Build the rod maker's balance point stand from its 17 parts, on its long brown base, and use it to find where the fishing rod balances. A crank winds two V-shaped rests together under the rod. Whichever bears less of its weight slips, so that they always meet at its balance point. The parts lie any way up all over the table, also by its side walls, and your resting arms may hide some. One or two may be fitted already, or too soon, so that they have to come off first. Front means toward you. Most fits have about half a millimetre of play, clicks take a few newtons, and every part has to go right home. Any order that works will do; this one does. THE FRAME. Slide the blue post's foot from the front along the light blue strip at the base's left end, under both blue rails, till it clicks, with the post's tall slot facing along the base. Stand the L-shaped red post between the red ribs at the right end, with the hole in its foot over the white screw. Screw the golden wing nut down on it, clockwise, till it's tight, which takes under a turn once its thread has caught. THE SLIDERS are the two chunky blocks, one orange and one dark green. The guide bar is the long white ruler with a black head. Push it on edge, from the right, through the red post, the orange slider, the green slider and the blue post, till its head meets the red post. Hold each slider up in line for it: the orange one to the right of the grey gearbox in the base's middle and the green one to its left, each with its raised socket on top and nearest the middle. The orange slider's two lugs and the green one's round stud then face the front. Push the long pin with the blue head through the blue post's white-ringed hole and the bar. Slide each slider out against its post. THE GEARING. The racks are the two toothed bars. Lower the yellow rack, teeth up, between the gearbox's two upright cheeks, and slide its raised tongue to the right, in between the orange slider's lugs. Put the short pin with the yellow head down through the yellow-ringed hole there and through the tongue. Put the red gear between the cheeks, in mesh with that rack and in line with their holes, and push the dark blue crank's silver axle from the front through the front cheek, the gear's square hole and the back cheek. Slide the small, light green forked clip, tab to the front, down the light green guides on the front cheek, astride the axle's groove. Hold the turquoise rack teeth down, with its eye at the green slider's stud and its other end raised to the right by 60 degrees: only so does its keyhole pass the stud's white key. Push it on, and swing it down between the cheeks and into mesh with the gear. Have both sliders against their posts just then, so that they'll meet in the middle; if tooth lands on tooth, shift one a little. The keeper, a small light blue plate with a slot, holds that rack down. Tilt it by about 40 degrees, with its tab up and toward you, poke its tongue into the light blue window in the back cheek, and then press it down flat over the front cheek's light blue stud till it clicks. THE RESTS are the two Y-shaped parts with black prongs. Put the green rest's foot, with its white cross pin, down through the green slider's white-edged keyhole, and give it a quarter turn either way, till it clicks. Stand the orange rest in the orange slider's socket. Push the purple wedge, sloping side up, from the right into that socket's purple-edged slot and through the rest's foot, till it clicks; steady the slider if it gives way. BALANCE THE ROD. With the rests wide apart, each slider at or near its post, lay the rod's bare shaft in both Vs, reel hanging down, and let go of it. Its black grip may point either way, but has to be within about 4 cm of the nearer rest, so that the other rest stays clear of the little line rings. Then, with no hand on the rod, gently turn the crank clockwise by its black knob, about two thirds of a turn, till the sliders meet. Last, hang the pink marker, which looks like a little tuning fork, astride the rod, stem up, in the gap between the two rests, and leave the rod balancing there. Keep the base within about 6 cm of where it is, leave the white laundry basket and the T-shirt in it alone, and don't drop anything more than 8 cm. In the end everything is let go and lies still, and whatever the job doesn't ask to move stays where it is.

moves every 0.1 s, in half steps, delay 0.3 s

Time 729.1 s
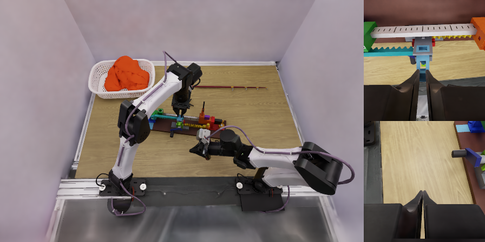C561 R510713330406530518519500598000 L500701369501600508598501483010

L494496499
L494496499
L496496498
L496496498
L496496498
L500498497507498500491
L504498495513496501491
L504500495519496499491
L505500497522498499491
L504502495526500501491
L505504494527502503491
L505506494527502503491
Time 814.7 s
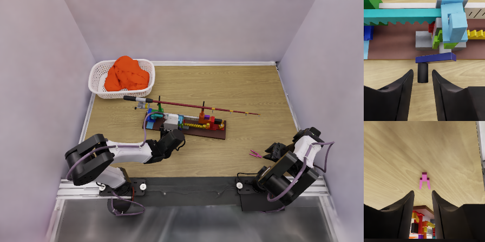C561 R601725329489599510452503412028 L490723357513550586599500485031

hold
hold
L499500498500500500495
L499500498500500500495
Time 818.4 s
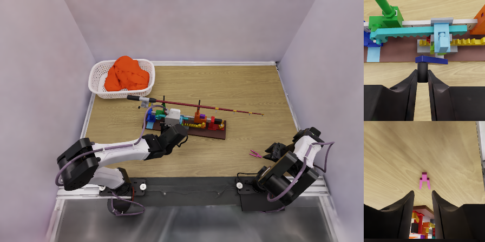C561 R601725329489599510452503412028 L492710356511551586599504485016

L559486493500502486500
L566490492497504482500
L573494492498504480500
L581498489497506475500
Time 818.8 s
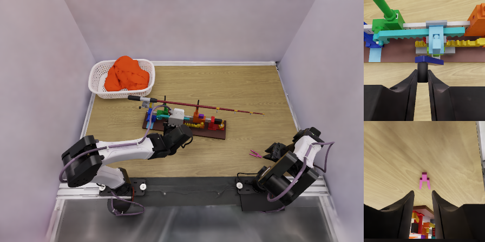C561 R601725329489599510452503412028 L493710356507550586599509487016

L585504488495506472500
L592508488493508466500
L598516486491510463500
L603522486490510458500
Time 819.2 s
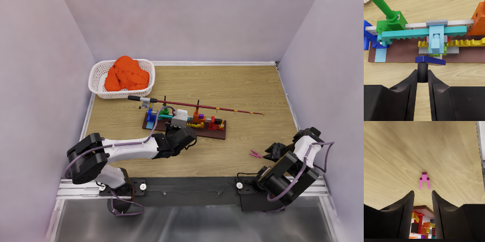C561 R601725329489599510452503412028 L493710356500548588598518489016

L606528486489512457500
L609532484486514453500
L610536483485516452500
L612540482482516451500
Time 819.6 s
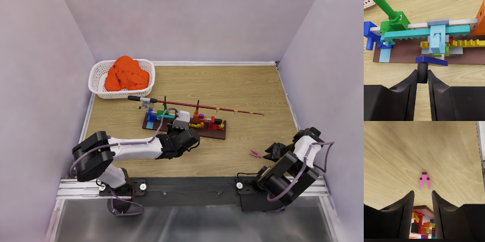C561 R601725329489599510452503412028 L492711357496545589597524493016

L612544482481516450500
L614548480479518446500
L612550482478518445500
L611552480478520445500
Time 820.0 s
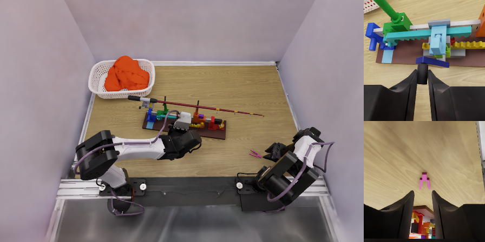C561 R601725329489599510452503412028 L492711357493543590596527495016

L611558480478520445500
L610560478477520443500
L610564478477520443500
L607566478475522444500
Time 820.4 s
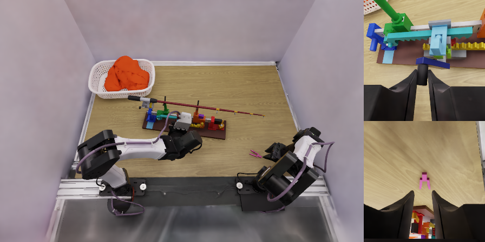C561 R601725329489599510452503412028 L492711357492541591596528496017

L606570476473522445500
L603574476472524446500
L602576474470524448506
L599578474470524448500
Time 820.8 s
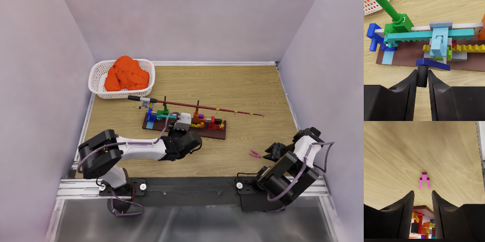C561 R601725329489599510452503412028 L492712358491539592596526498017

L596580473468526452500
L593584473466526453500
L592586471466526456500
L590588471463526458500
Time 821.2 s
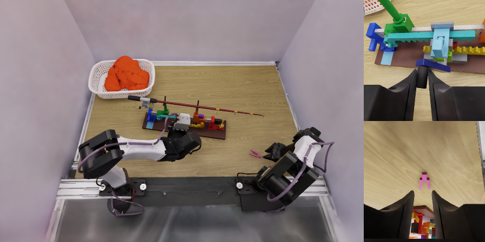C561 R601725329489599510452503412028 L492712358491537593597524500018

L591588469463528458500
L591586469463528458500
L593586468463528458500
L593586468462528461500
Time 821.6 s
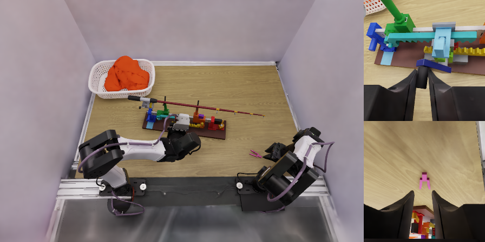C561 R601725329489599510452503412028 L492713359491536593597524501018

L591586469462528461500
L591584469462528461500
L591584469461528459500
L591584469461528459500
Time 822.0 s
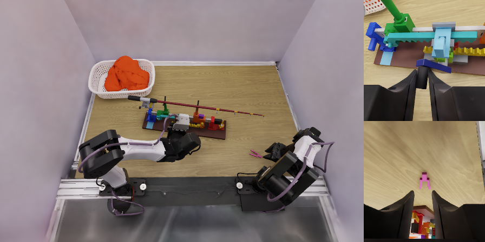C561 R601725329489599510452503412028 L491713359491535593597524501018

L591584469462528461500
L593584468462528461500
L593584468461528459500
L591584469461528459500
L591584469461528459500
L593584468461528459500
L500500500500500500500
hold
L510498500
L513506498
L513506498
L509504499
L503502500499500498500
L500500500500500500500
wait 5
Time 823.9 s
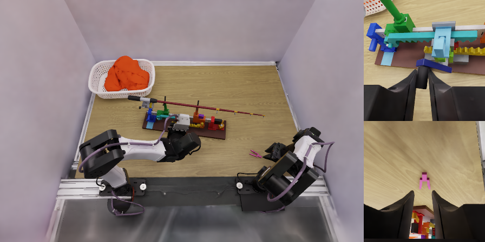C561 R601725329489599510452503412028 L491713359491535593597525500018

L502500499500500500514
L500500500500500500514
L500500500500500500512
hold
hold
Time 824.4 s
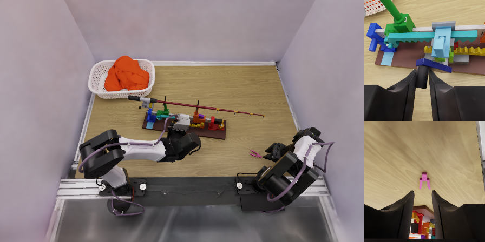C561 R601725329489599510452503412028 L491713359490535593597526500030

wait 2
L501496494
L499494488
L497486485493500497500
L496480483487502495500
L496470483481504491500
L501462484479504488500
